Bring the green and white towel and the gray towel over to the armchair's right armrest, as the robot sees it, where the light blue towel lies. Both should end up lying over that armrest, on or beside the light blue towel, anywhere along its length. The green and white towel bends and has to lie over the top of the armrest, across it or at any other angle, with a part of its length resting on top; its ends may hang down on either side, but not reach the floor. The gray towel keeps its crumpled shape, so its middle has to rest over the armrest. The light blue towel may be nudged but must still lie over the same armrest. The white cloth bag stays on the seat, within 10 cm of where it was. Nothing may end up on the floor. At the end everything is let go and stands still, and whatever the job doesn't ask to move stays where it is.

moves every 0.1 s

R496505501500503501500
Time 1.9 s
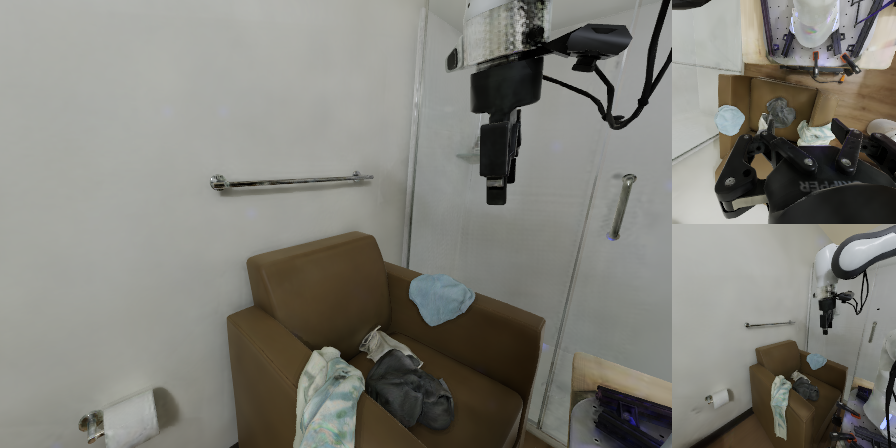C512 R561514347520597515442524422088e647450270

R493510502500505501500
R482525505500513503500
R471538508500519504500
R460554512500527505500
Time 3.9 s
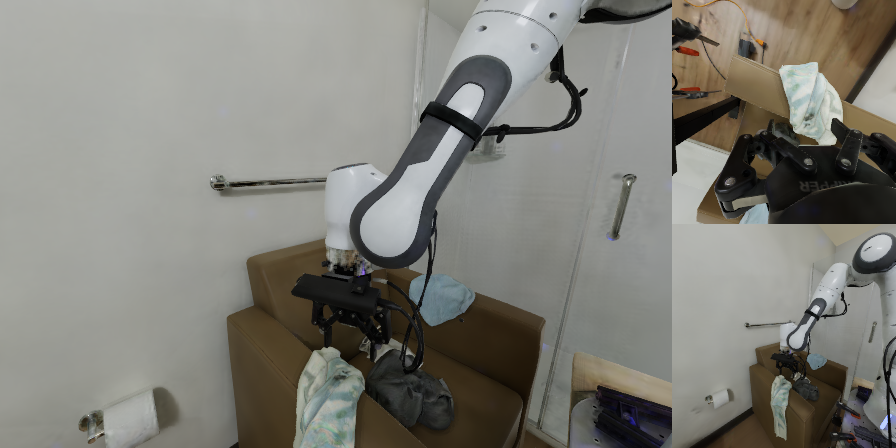C512 R508591362501600499409501541088e583444329

R490504505501504501500
R493500504
R495499504
R496499504
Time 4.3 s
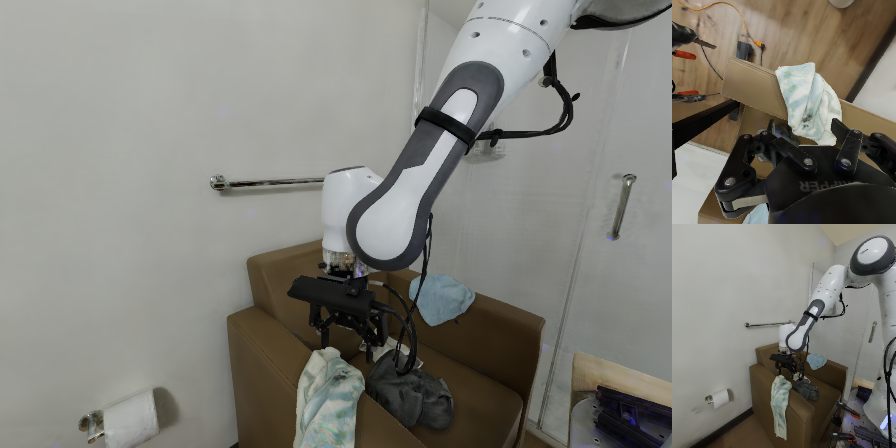C512 R507592362500600499410501543088e582445330

R496499504
R497499503
R498500502
hold
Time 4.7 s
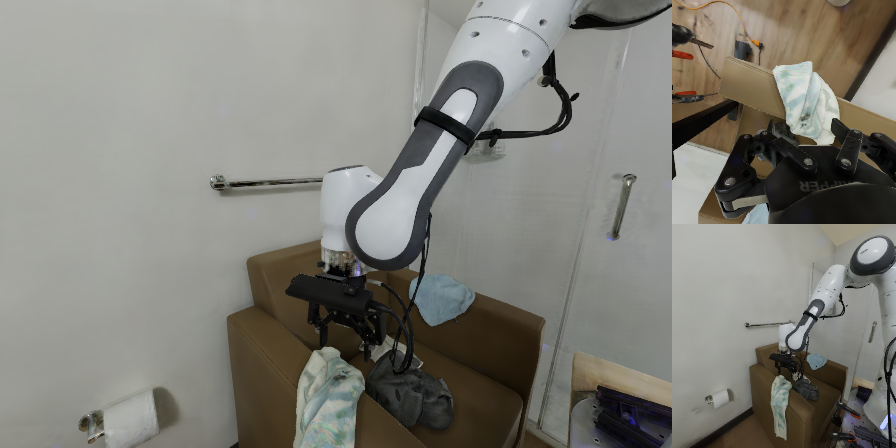C512 R506592363500600500410500544088e582445330

hold
hold
hold
R500506500
R500511501
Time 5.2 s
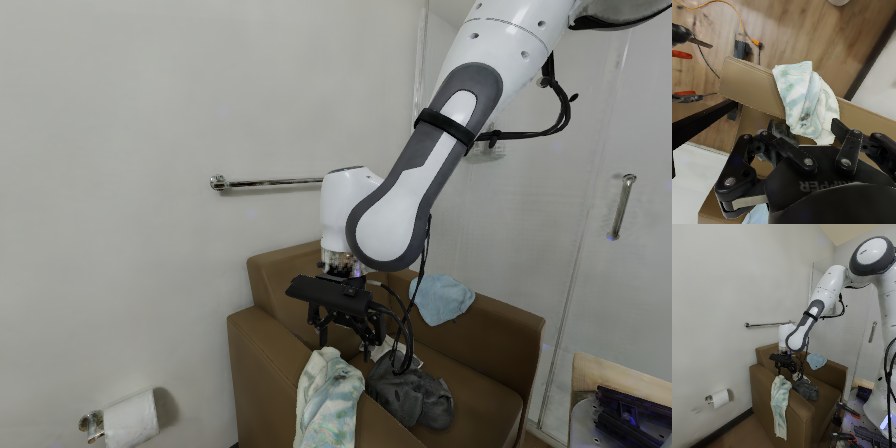C512 R506592363500600500410500544088e581445331

R501525502
R502538502
R501542502
R500542501
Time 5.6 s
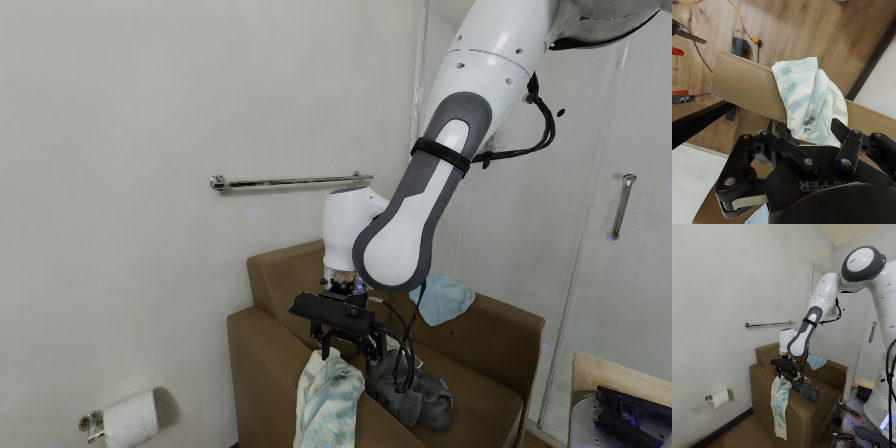C512 R507600364500600501410500544088e578448334

R498535501
R497528501
R497522501
R497520501
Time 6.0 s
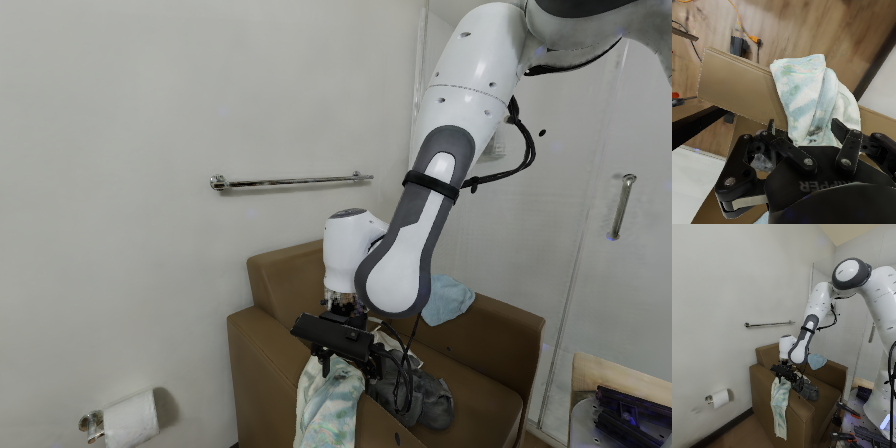C512 R507611364500600500410500544088e572455339

R498519501
R498520501
R498518501
R498515501
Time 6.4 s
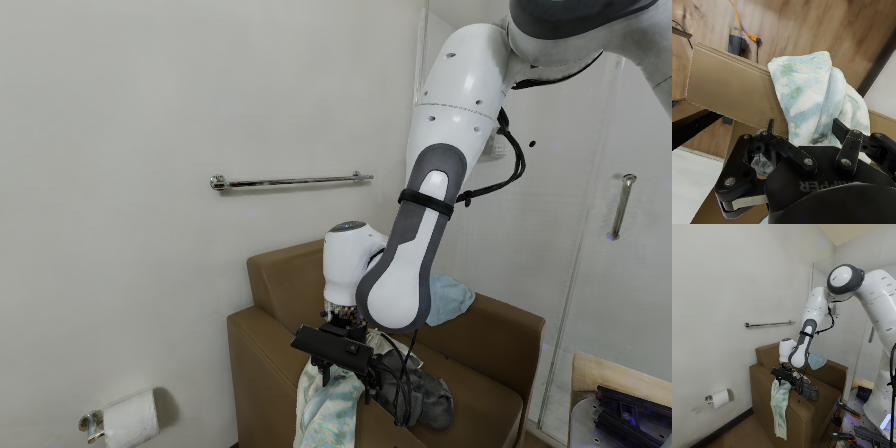C512 R507617364500600500410500544088e568458341

R498510501500501500460
R498505501501501500460
R498502501501500500460
R502502498500500499460
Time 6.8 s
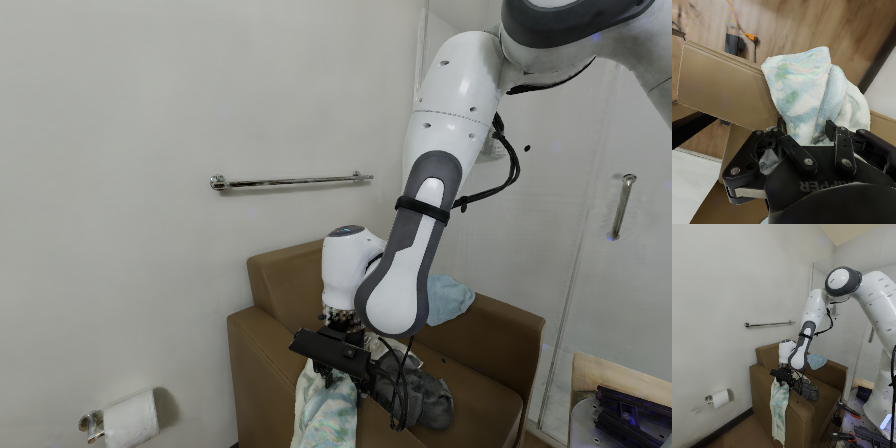C512 R506618365499600501410499544062e567460341

R502502498499500499460
R501503499499500499460
R501503499499500499460
R501503499499500499460
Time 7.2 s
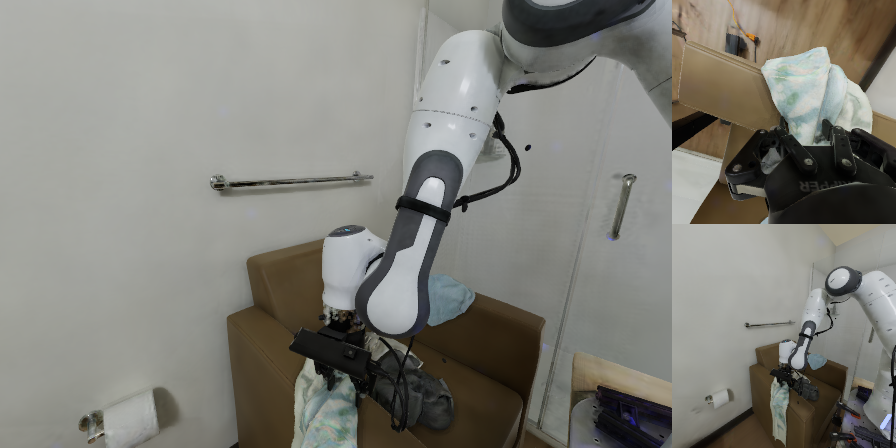C512 R506618365500600501410499544058e567459341

R501503499
R501502499
R501502499
R501502499
R501502499
R501502499
R501502499
R501502499
R501502499
R501502499
R501502499
R501502499
R501502499
R503495499
R504489500
R508469502
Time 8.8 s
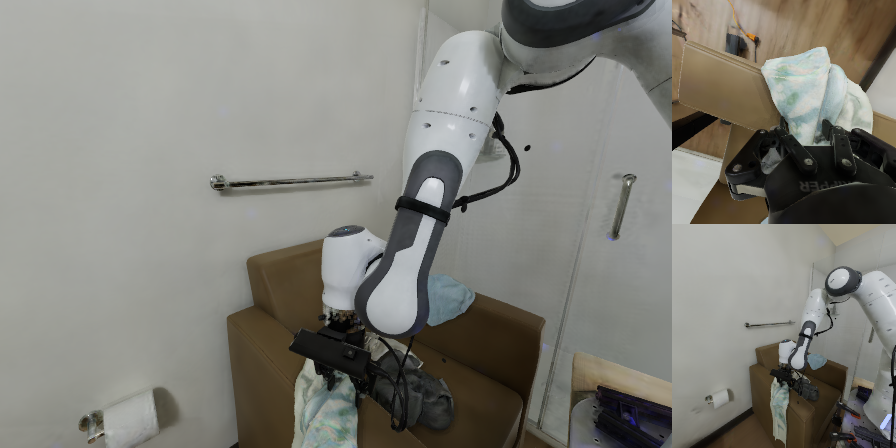C512 R506618365500600500410500544057e568459341

R513450505
R518426508
R525407509
R531395508
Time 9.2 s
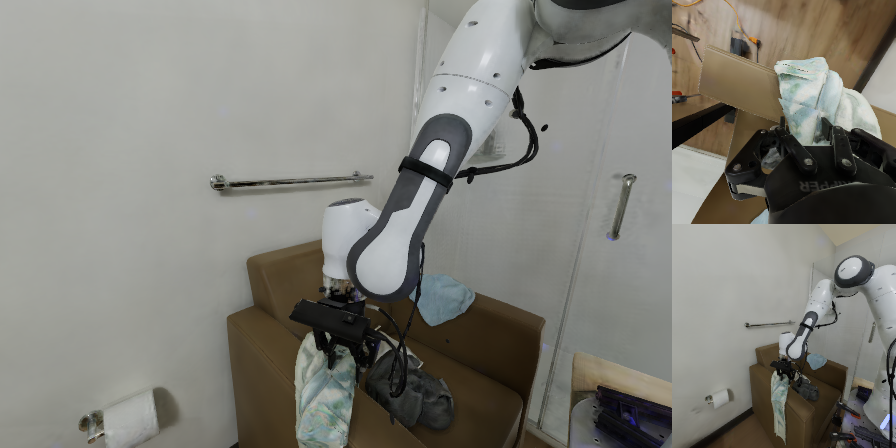C512 R507603368500600498411501546057e576451337

R535391506
R537393504
R538396502
R540400503
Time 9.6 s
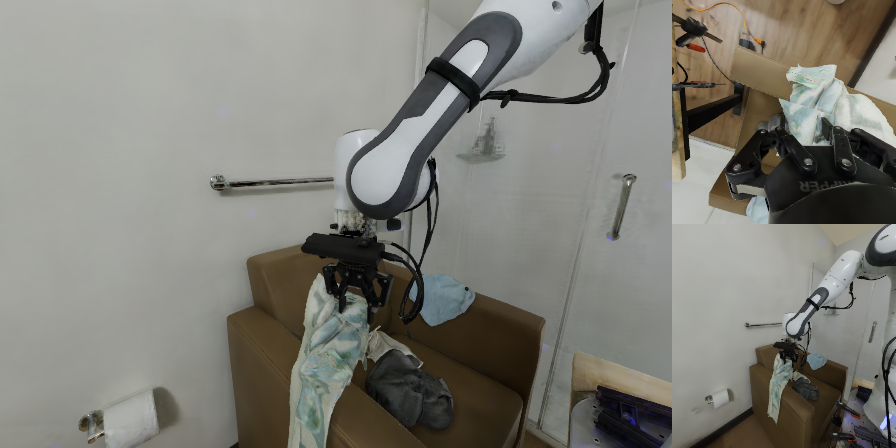C512 R513573372500600499411501545057e592439320

R542403504
R546408508
R549411512
R554417517
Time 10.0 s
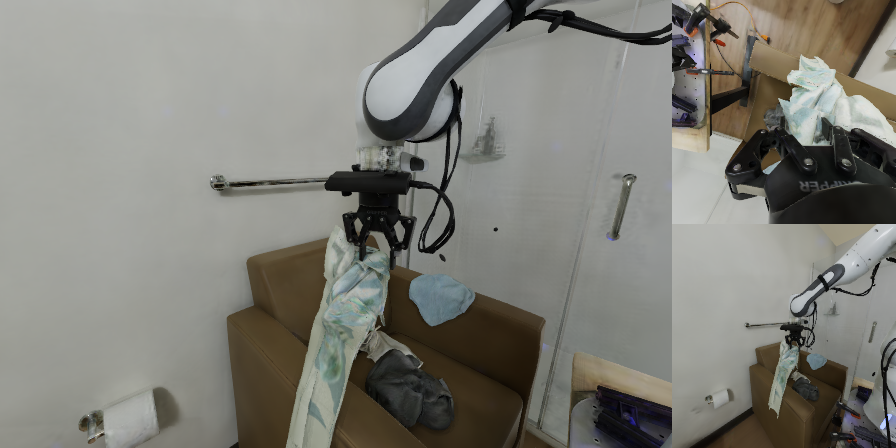C512 R524547377502600500411502545057e605435304

R557422520
R562431524
R565438526
R570449530
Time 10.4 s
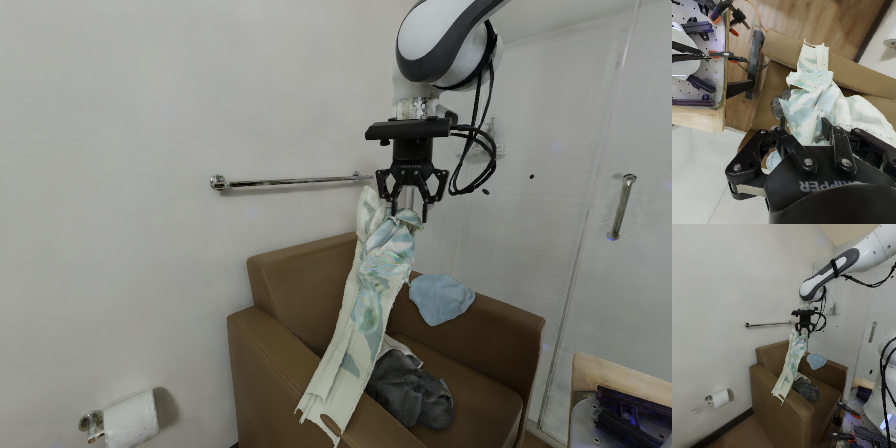C512 R541528387501600500411501546057e613435295

R573457533
R577467535
R578474536
R578483537
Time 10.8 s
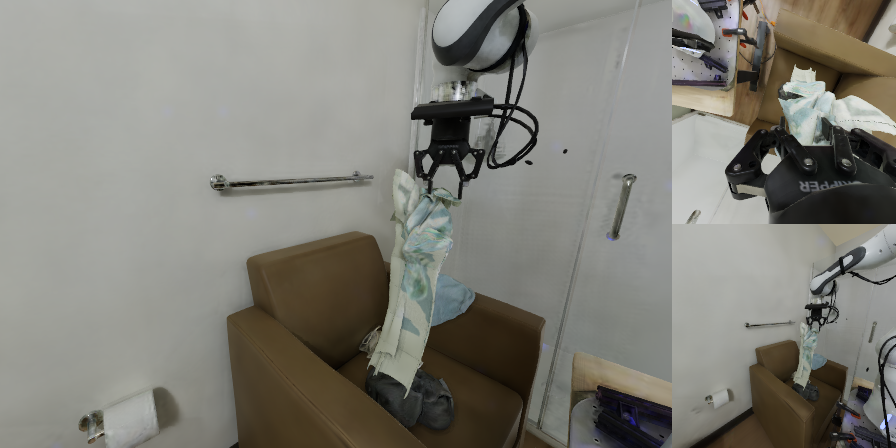C512 R564519400500600500411500546057e616435293

R578488537
R577492538
R576494540
R575497542
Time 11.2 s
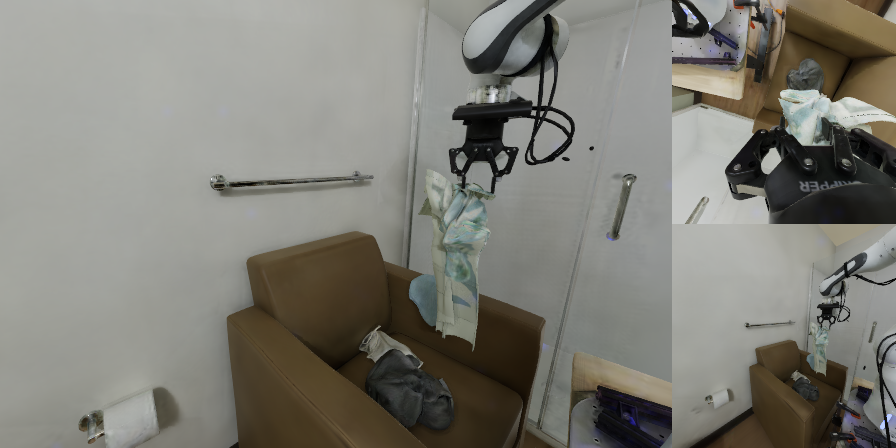C512 R588518413500600500411500546057e617435297

R574498544
R573503546
R572506548
R570514551501497500490
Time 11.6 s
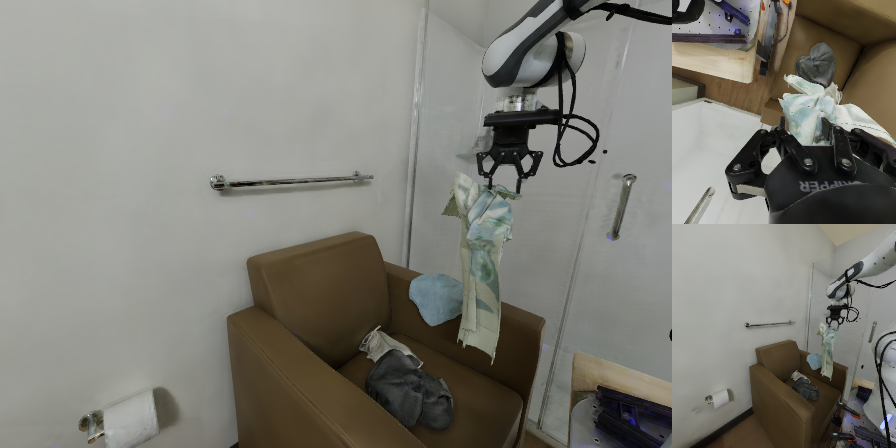C512 R611520426500600499411501547057e616434308

R569519553501497500490
R565528554501497500490
R561535555501497501490
R554544554502497502490
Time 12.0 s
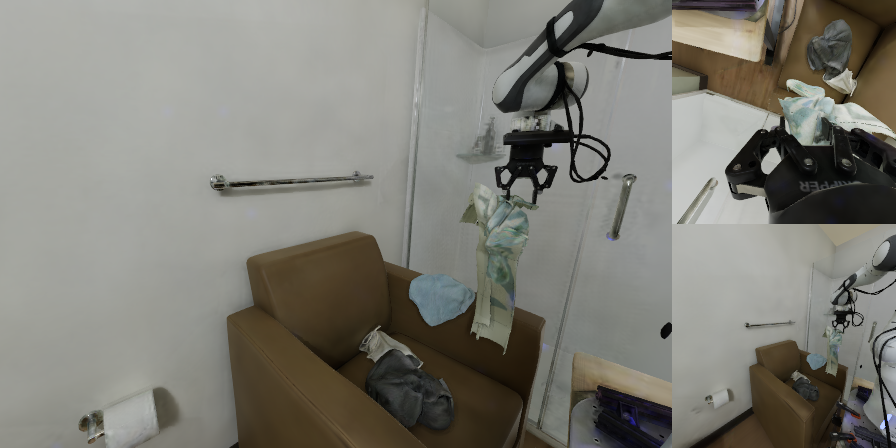C512 R631530440502600499411502546057e615437324

R549551554502498502490
R545556552502498502490
R542559551502498502490
R538561548502498502490
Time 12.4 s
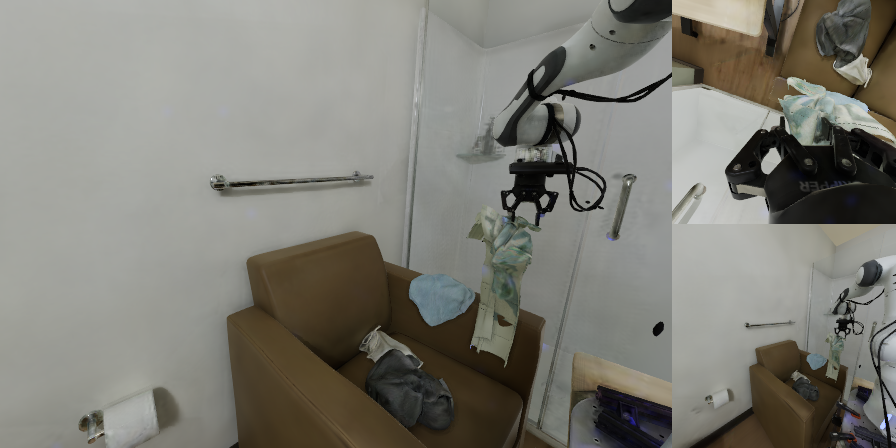C512 R645549453502600498411502546057e615444343

R534563544502498502490
R526562536502498502490
R519562530503498502490
R510561523503498502490
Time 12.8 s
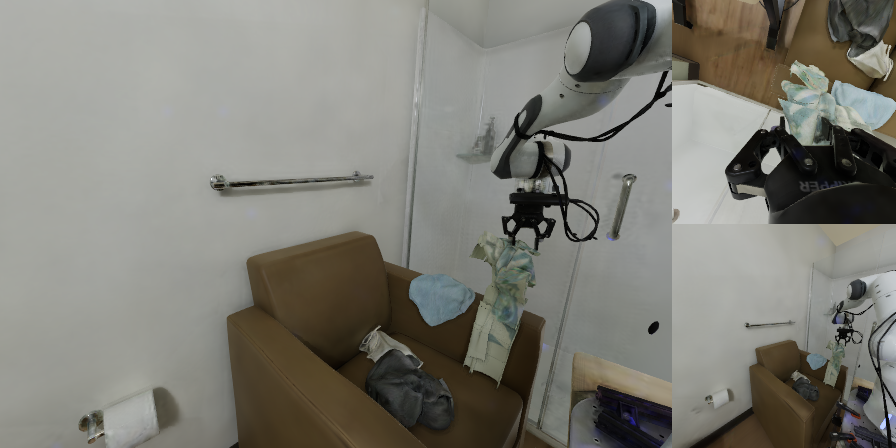C512 R654571461502600497411503545057e616455359

R504560518504499502490
R503554516504499502490
R504548516504499503490
R507538518504499503490
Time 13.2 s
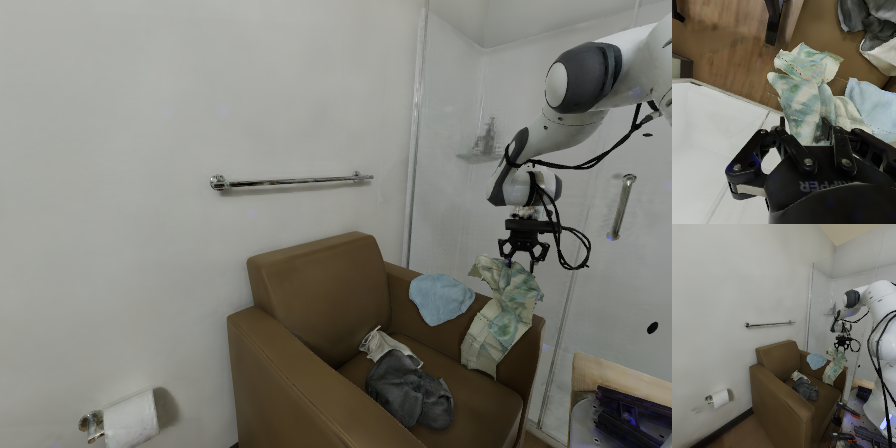C512 R655590463503600497411504545057e617464368

R509532519504499503490
R511527521504499503490
R512526522504499503490
R513526524504499503490
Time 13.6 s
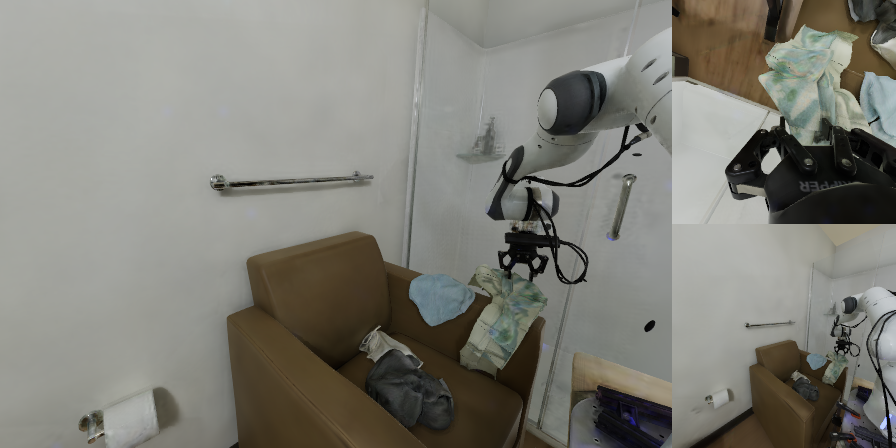C512 R658601466503600496411504545057e619473374

R514526525504499503490
R514526525504499503490
R514526526504500503490
R512519524504500503490
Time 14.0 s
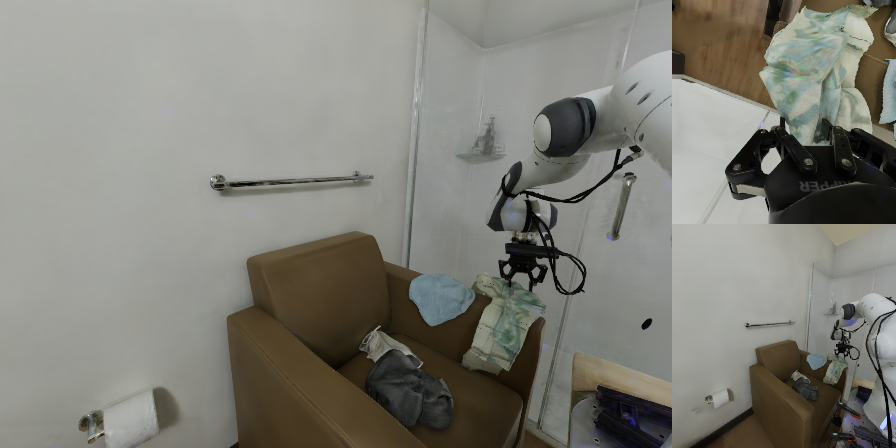C512 R662611470503600496411504545057e622481378

R509513522504499503490
R505504518504499503490
R502497514504499503490
R500492512504500503490
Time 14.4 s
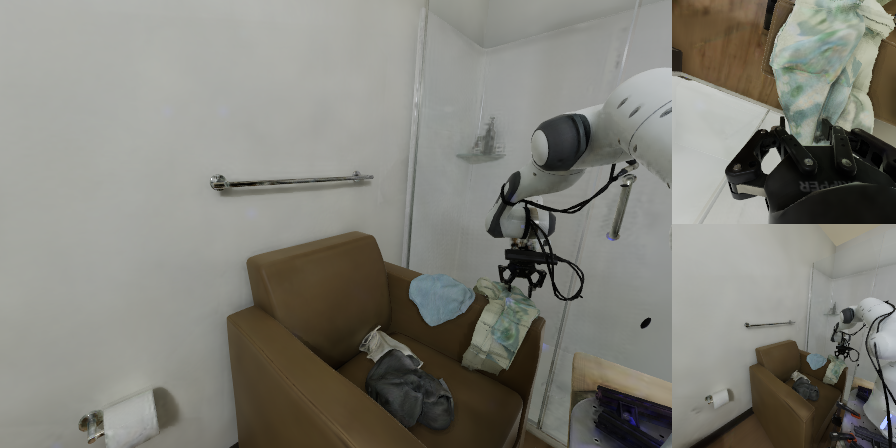C512 R664615472503600496410504544057e624487381

R500490510504500503490
R500489509504500503490
R499490508504500503490
R500491507503500503490
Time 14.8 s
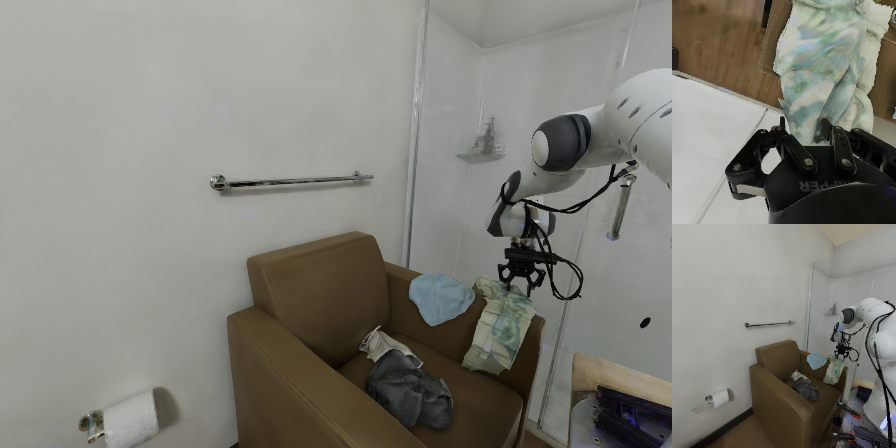C512 R664615474502600498410502544057e624487381

R500492505503500502490
R500493503
R499495500
R498498498
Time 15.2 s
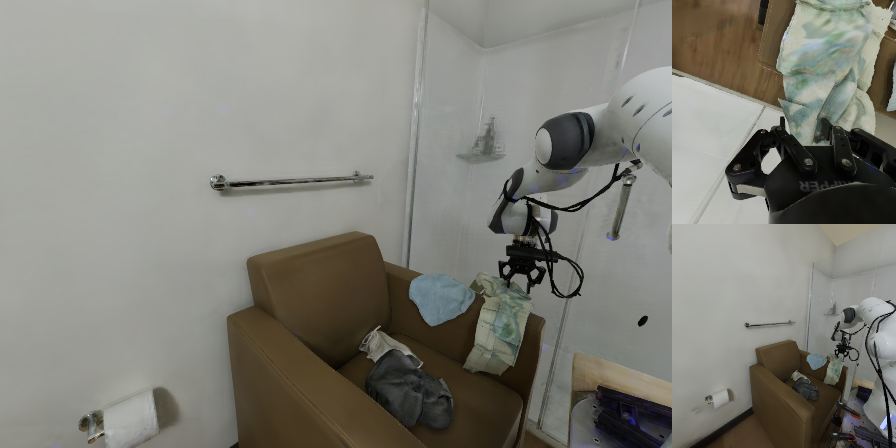C512 R664613475500600500410500544057e625487380

R498500496
R498501495
R499501495
R499501496
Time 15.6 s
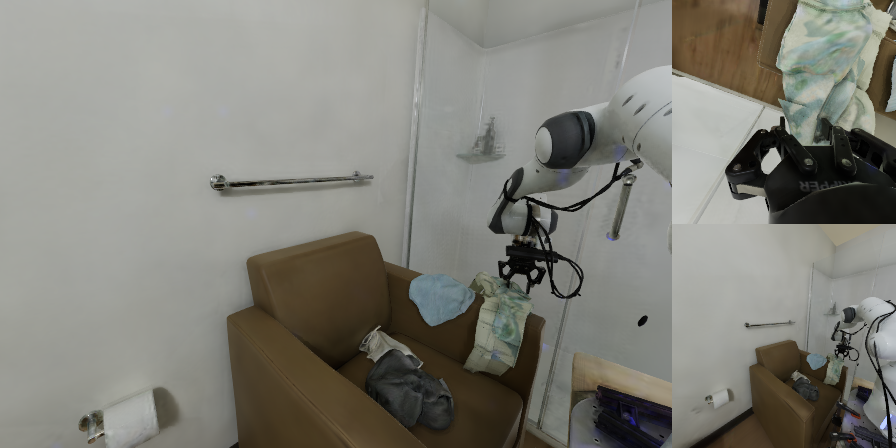C512 R664613475500600501410500544057e625486380

R499500497
R499499498
hold
hold
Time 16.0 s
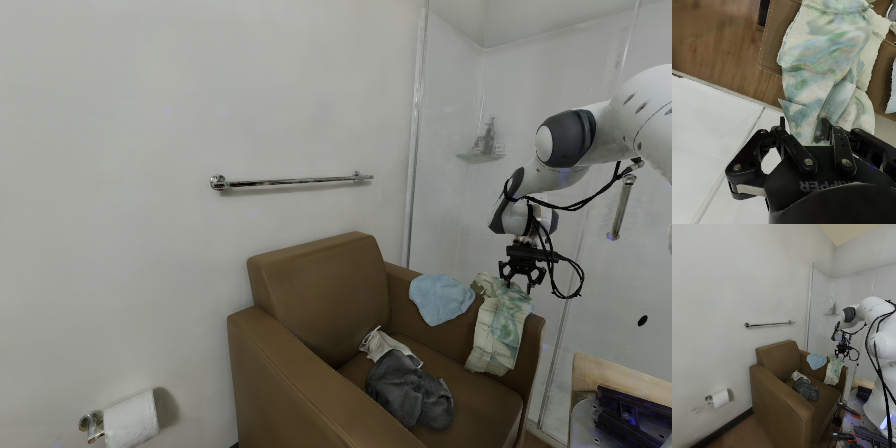C512 R664613474500600500410500544057e625486380

hold
hold
hold
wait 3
R502500500500500500532
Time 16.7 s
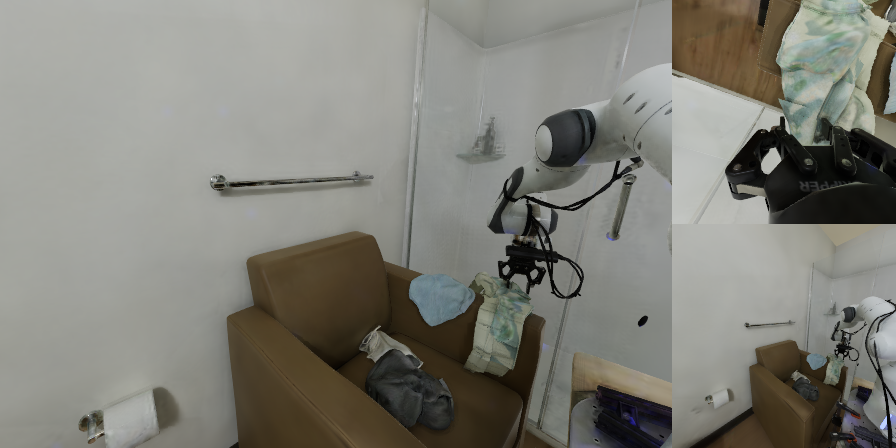C512 R663613474500600500410500544057e625486380

R502500500500500500532
R502500500500500500532
R502500500499500500523
R501500500499500500514
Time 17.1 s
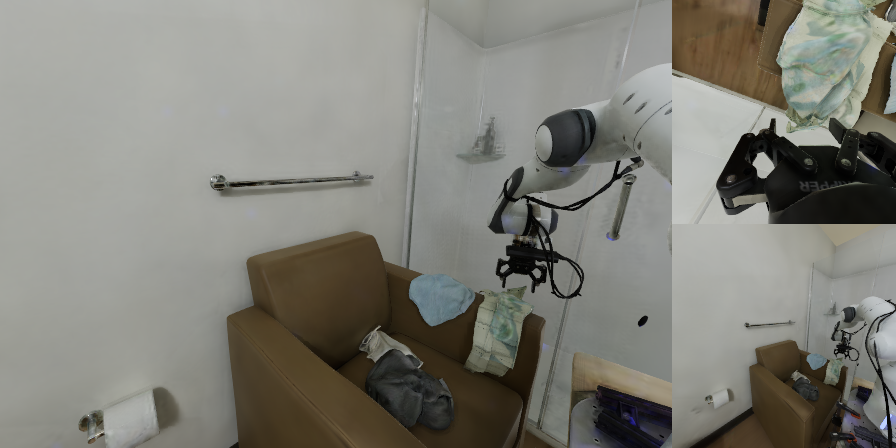C512 R664613474500600500410500544085e625486380

R501500500499500500505
hold
hold
R500494500
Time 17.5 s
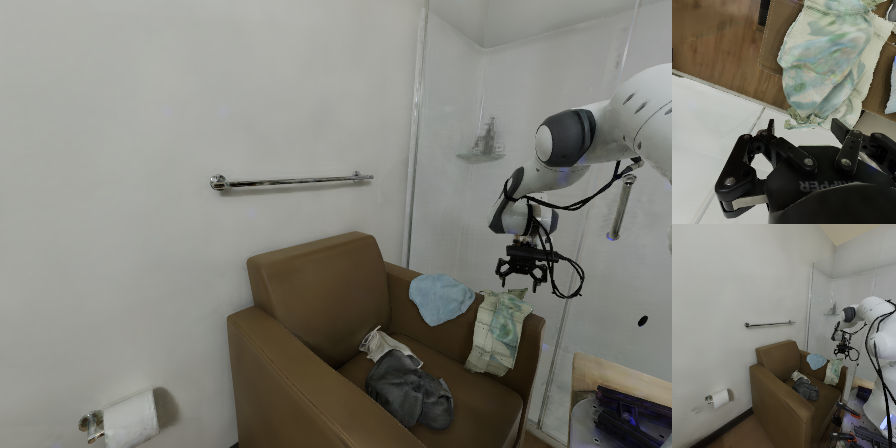C512 R664613474500600500410500544088e625485380

R499487500
R498469499
R497452497
R487435490
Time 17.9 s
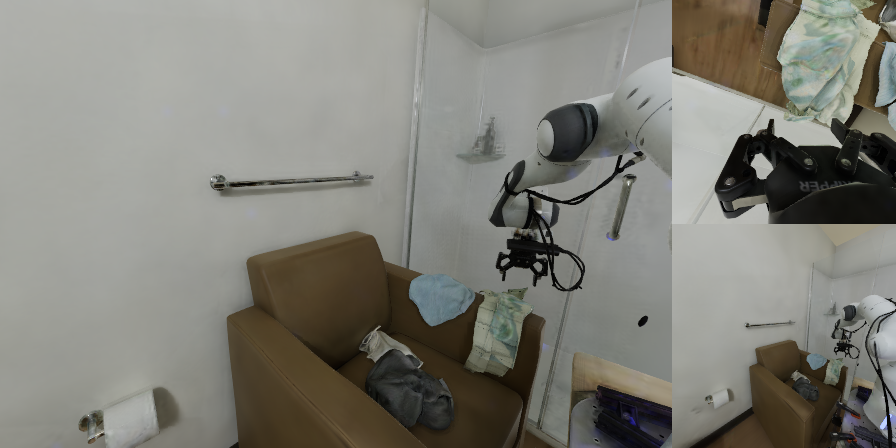C512 R664605476500600501410499544088e624481378

R478424482
R459432468
R443444457
R429467447
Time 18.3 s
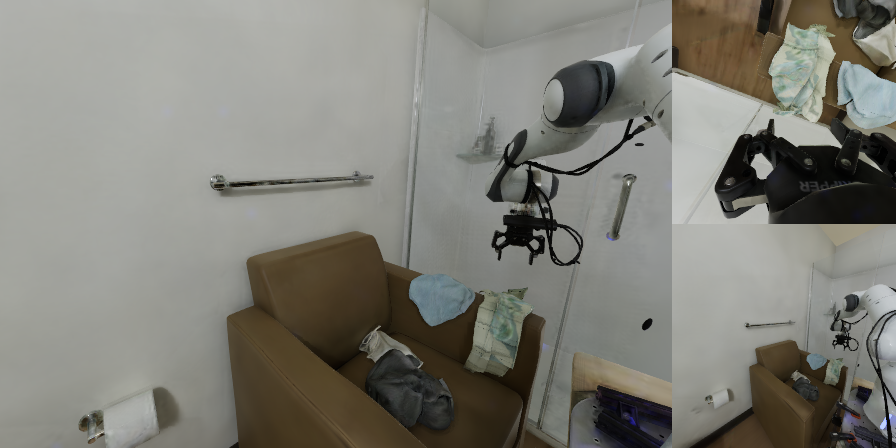C512 R653585472499600501410499543088e619467370

R422485442
R422497442
R424502444
R426503447501502498500
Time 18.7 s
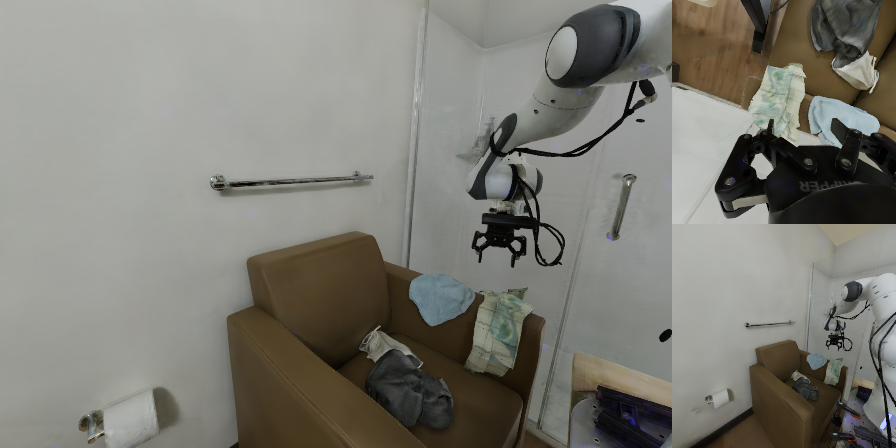C512 R628584458499600498410499543088e609456360

R427502449502502498500
R428506451502502498500
R428511453
R431520457502499499500
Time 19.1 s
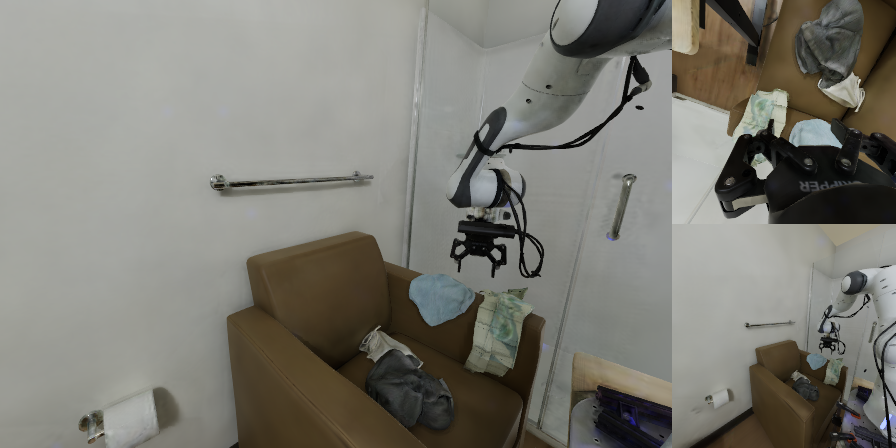C512 R606587444499600498410500543088e603450352

R434528460502497500500
R442533467502485502500
R449537473502473504500
R456542479502465507500
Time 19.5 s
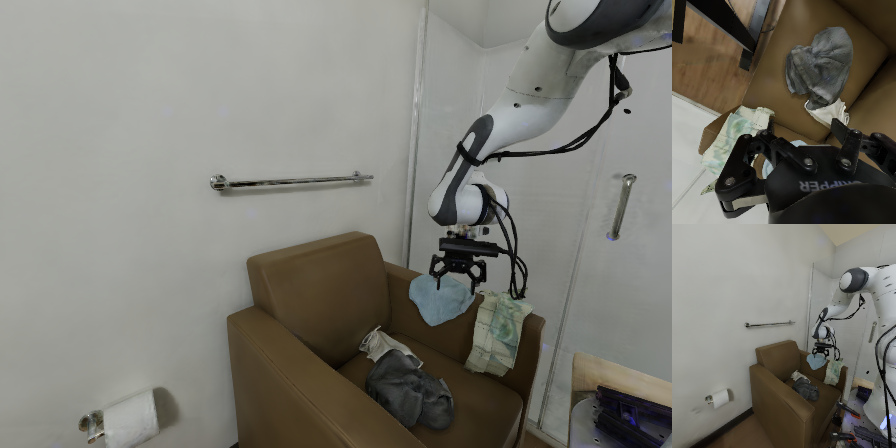C512 R586597433498600498403498526088e598450351

R461548484501461508500
R465555488501459509500
R466560491501458509500
R468561495501461509500
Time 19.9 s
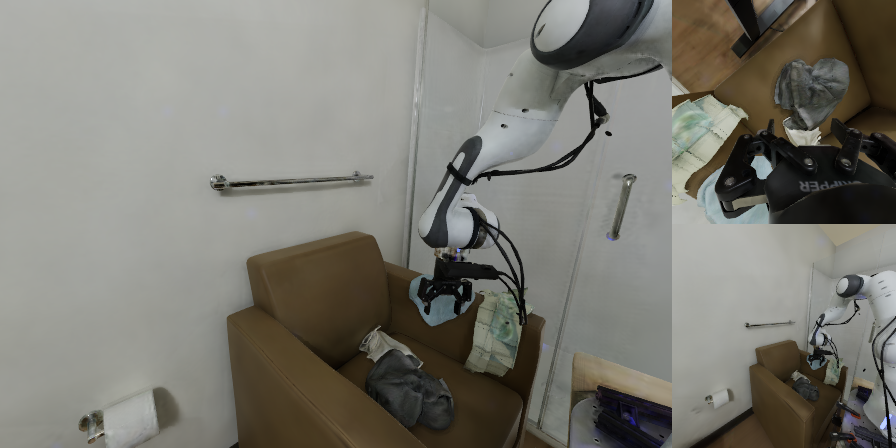C512 R576611425491599495402491483088e598456358

R469560499501464508500
R473552503501470507500
R476545506502475506500
R481533508502482505500
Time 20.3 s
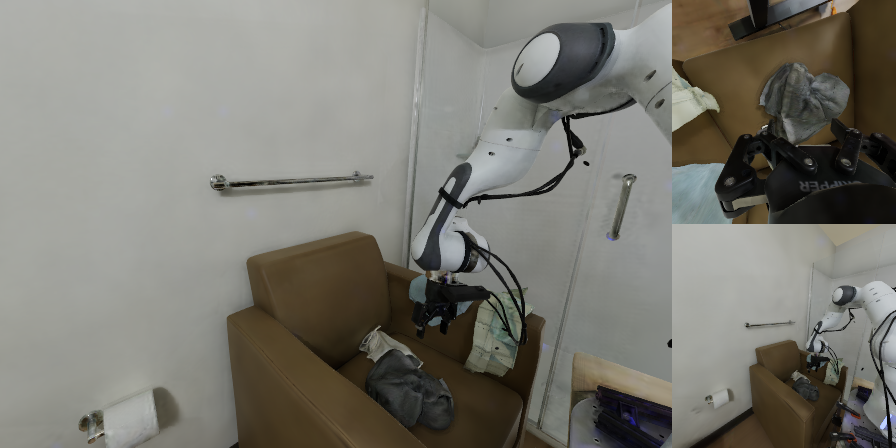C512 R569625422488599490412485454088e598466368

R485523509502487505500
R490514509502492504500
R493507509502496503500
R495504509502498502500
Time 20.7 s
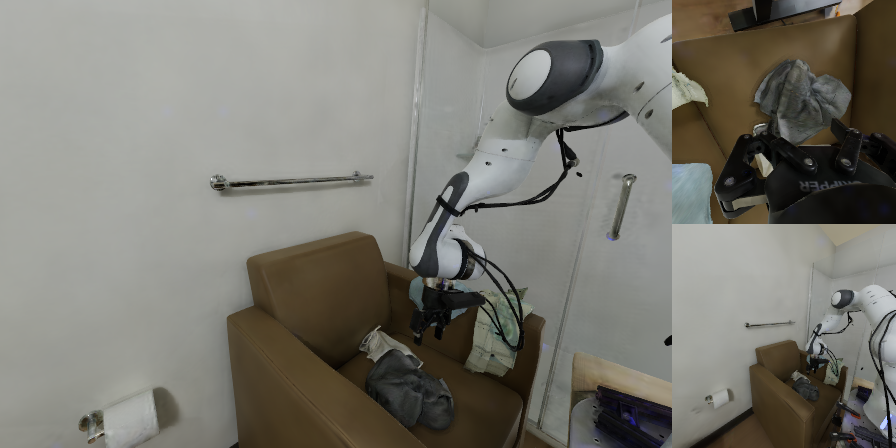C512 R567629423487599489417483447088e599470371

R495503508
R495503507
R495503506
R496503505
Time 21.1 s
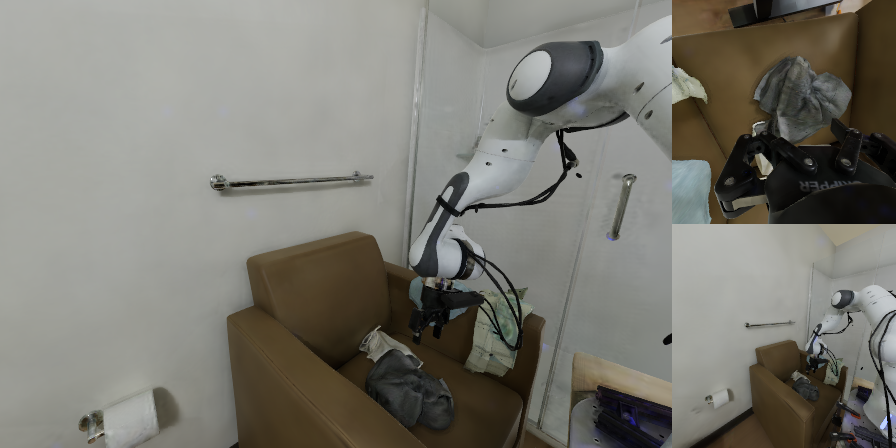C512 R567629424486599490417483446088e600470371

R498503504
R499502502
hold
hold
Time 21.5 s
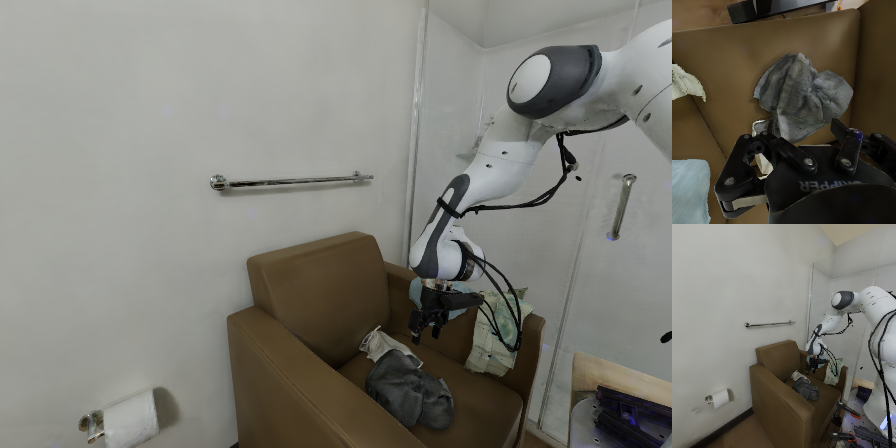C512 R566630425485598491418483446088e600471372

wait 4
R499505499
R499510499
R496526499500500499489
R493540498499499499489
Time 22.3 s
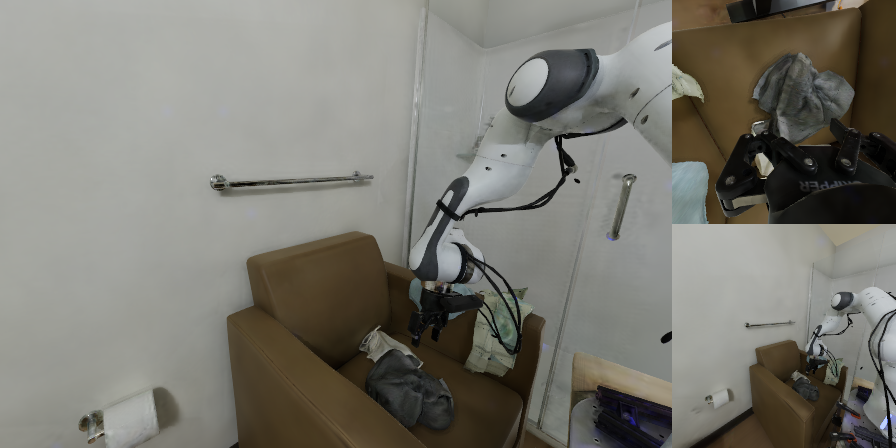C512 R566633424485598491418482446081e600474373

R492547499499499499485
R491549500500499499494
R493543501500500499495
R495537502
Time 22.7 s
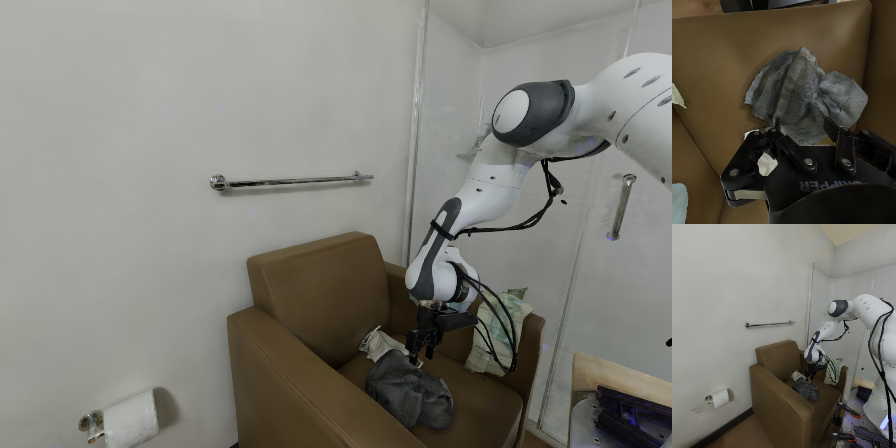C512 R563645422485598489418481446070e598483378

R497531503
R497528503
R498527503
R498527502
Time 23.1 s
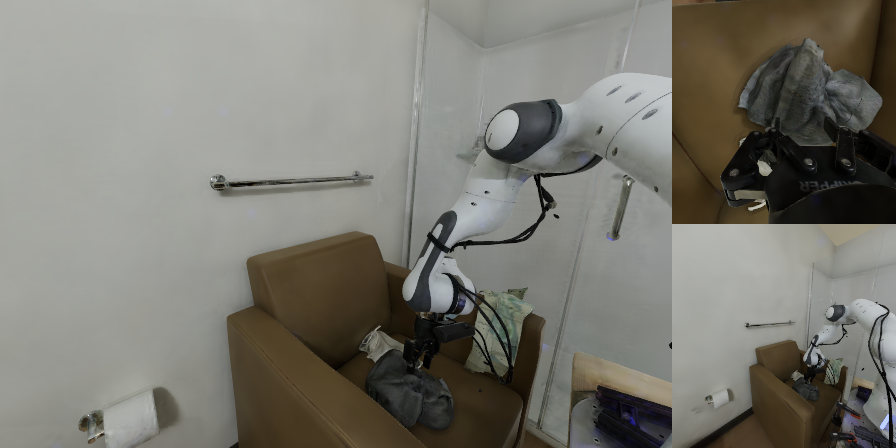C512 R562653422484598489418481446070e597490381

R499524502
R500521501
R501515502501499498460
R502510503501499498460
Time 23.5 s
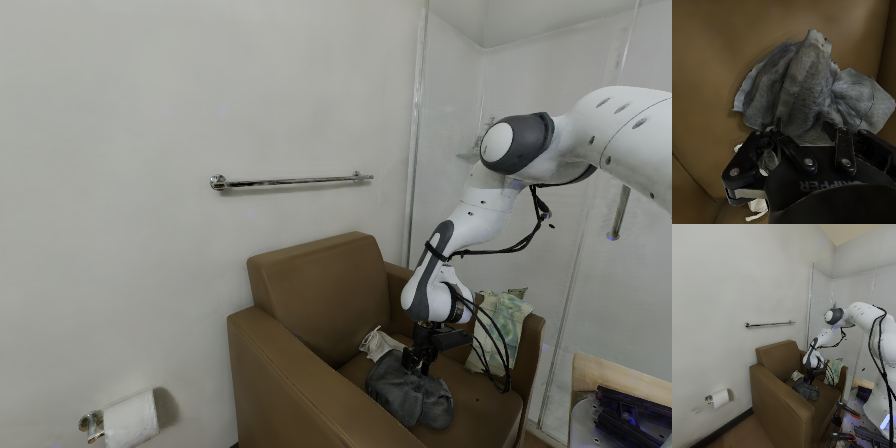C512 R561658422484598489418480446063e597495382

R503506503501499498460
R503504503501499498460
R503503502501499498460
R503503502501499498463
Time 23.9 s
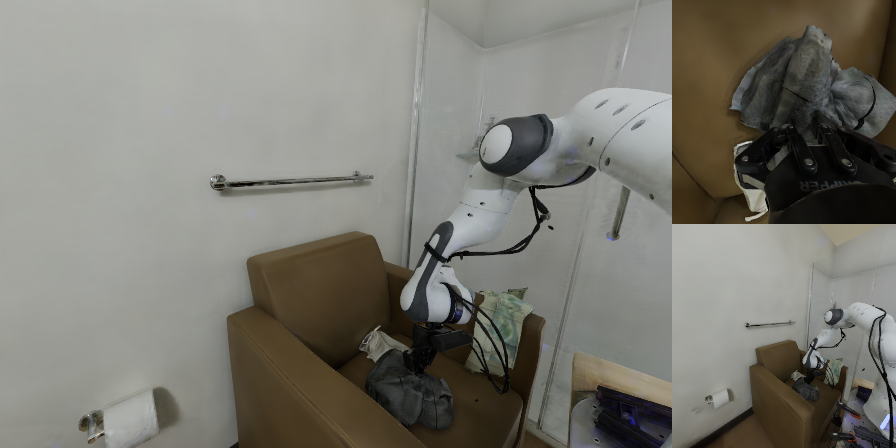C512 R561658422484598490418481446023e596496382

R504503501501500498472
R504503500500500498482
R504503500500500498490
R504503500500501499490
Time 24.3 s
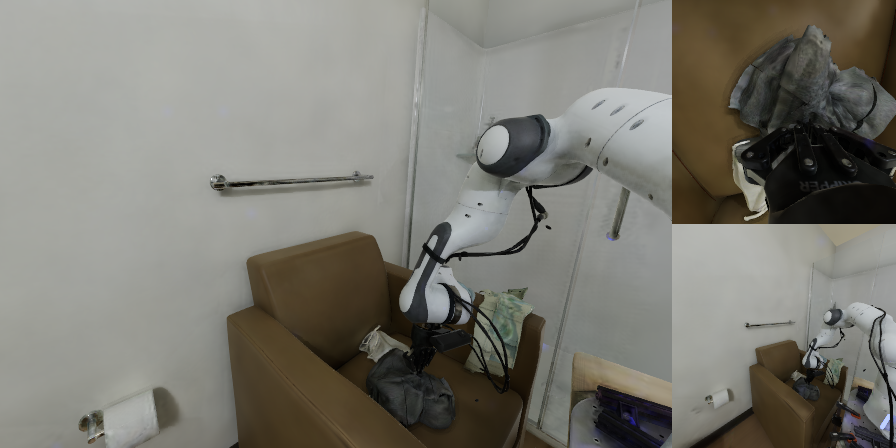C512 R561659423486598490419482444010e595496382

R504502500500501499490
R503502499
R503501499
R502501499
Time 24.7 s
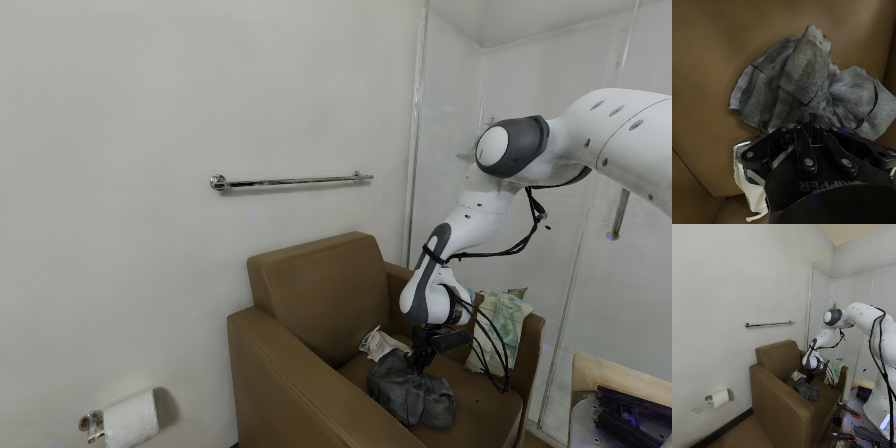C512 R561659423486599490418483445010e595496382

hold
hold
R500493499
R500486499
